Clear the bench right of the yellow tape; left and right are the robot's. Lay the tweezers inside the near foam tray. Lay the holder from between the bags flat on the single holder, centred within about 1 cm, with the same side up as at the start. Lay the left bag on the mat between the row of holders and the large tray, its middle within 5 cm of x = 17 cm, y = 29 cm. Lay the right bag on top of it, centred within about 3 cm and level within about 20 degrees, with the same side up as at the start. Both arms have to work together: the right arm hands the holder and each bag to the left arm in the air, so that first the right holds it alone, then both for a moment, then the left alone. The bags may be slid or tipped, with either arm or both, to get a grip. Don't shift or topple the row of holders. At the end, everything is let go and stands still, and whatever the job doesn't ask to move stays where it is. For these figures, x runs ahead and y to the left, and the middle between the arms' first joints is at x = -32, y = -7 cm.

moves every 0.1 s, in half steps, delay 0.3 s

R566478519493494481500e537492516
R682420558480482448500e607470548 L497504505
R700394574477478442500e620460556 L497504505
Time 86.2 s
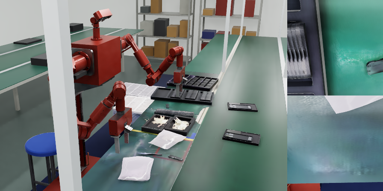C520 R473694599503600501462502407094e433665586 L564693784503600501469502405094e522666803

R601436545488488469500e563474531
R520482510497498493500
R499496497
hold
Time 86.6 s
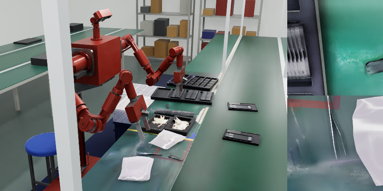C520 R504679610535593490474500403094e445662591 L564693784503600501469502405094e522666803

hold
R504518498502494504500e492506498
R515568495503480514500e474518493
R518608490503472518500e460526490
R510594487503478514500e466522491
R502542492503490507500e484508495
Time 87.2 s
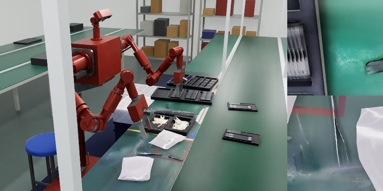C520 R505685609531595493481499402094e444662592 L564693784503600501469502405094e522666803

R499508497
hold
hold
hold
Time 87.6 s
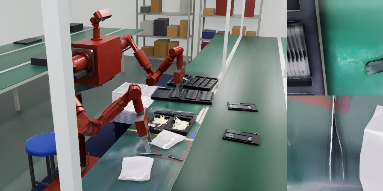C520 R506698608525597498491500400094e439666591 L564693784503600501469502405094e522666803

R502510501500502504460 L497500493
R502522501501502510460 L492502486
R502518501500500507460 L495502490501500503500
R502518501500500507469 L495500490
R502524501501500510481 L494500487
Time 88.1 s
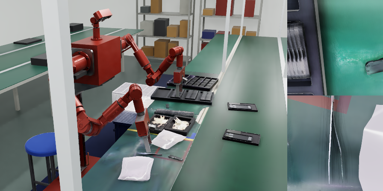C520 R506700608521598498491500400060e440665591 L563693783503600501469502405094e522667802

R502516501501500505493 L495502490
R502516501 L494502491501502503500
R500524500 L493500489
R500522500 L496500488
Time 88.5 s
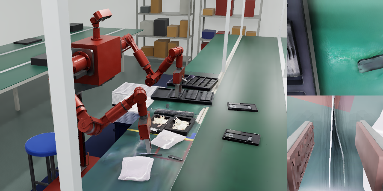C520 R506704608516599499490500400031e441666592 L562693781502600502469502405094e522667800

R500518500e496512511 L494502487
R500514500e496510511 L492502486501500503500
R499510502 L492500486e504496500
R500508500 L492500486e503498502
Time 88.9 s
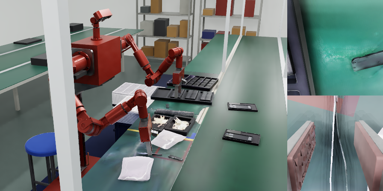C520 R507708607517599498491499400030e440667593 L561693778501600502468502405094e522667799

R500506500 L492500486499502502500
L492502486
R501502498500500500469 L492502486501500503500
R501500498500500500469 L492500486
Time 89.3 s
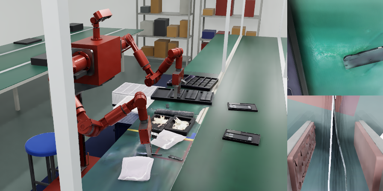C520 R507709608517599498491500400030e439668594 L559694776499600502468502405094e522666798

R499486502500500500485 L492500486
R499474502 L492500486501502503500
R500474500 L492500486
R503476499 L494500487
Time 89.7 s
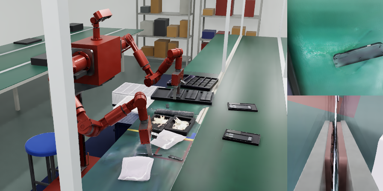C520 R506709608517599498491500400002e440668594 L557694772498600502467501406094e521666795

R500486500 L495500492e506498506
R500486500 L495500492501500503500e506496509
R500482500 L496500491
R500484500 L496500491
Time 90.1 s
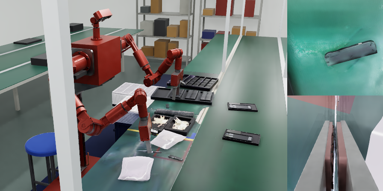C520 R506705607516599498492499400002e441666593 L556694770496600503467501406094e521666794

R500482500 L498490496
R500476500e514494511 L500480500499500502500
R502474501e516494512 L500478500
R502474501 L501478498501502503500
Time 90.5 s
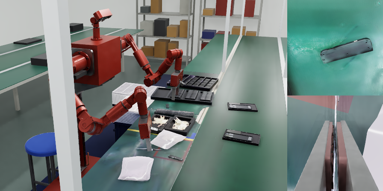C520 R506702607516599498491499400002e443665593 L555693769495600503467501406094e522665793

R500474500 L501478498e519482507
R500474500 L500476500e520482510
R500486500 L499486502
R500496500
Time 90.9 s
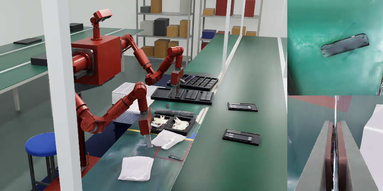C520 R506696607516599498491499400002e445663594 L555689768493600503466500406094e524662792

hold
hold
R509500517502496501498e510498511
R530506567503480502498e529498536
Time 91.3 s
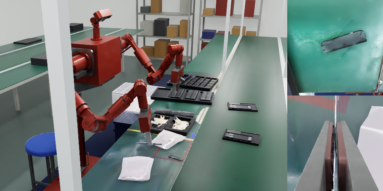C520 R506694607517599498491499400002e448662596 L555687768494600503466500406094e526661793

R551510629504462500498e552494569
R558510682506448501498e564490599
R552506716504440500498e567482622
R538502731501436498498e560474632
R519498724498436496498e546470633
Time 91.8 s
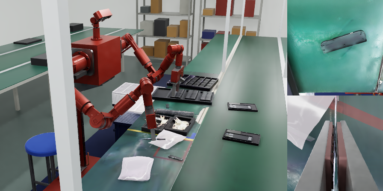C520 R515696632515599506515503401002e455661608 L555687768494600503466500406094e526661793

R500496697496444495498e532470622
R490496653495456497498e518474595
R491496593497474498498e509482559
R495496535498490499498e503492523
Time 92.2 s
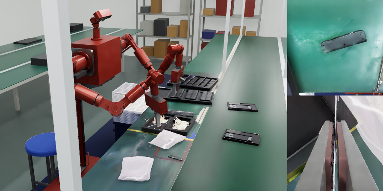C520 R520696677513599511557502418002e465656631 L555687768494600503466500406094e526661793

R500500504
hold
hold
hold
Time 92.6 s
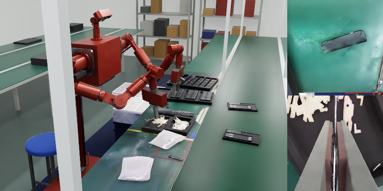C520 R519695689512599511567500425002e467653642 L555687768494600503466500406094e526661793

R500512500
R501524498
R500526496
R499526497
R499528497
R499526497500502500498
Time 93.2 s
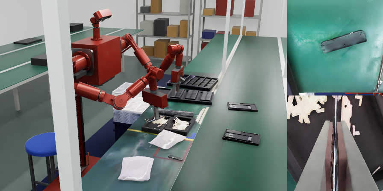C520 R519699688513599511567500425002e466655641 L555687768494600503466500406094e526661793

R499526497
R500524500
R500514500500500500524
R500504500500500500524
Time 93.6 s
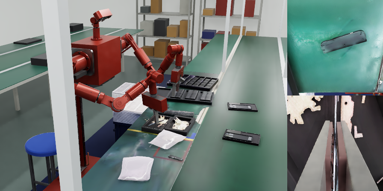C520 R519704688513599511566500425002e465657641 L555687768494600503466500406094e526661793

R500500500500500500513
hold
hold
hold
